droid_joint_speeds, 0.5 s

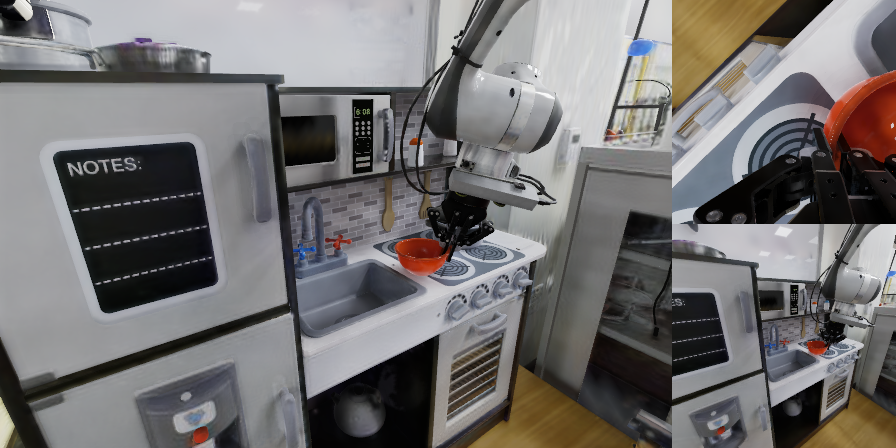R joints -16 20 -4 -129 31 151 -2, 541 -166 48, 19 18 -97, 68 69 26, 8. Camera 155 340 325, 80 -51 -32, -55 -83 -4

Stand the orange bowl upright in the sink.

[0.03, -0.07, -0.04, 0.00, -0.04, -0.06, 0.05, 1.00]
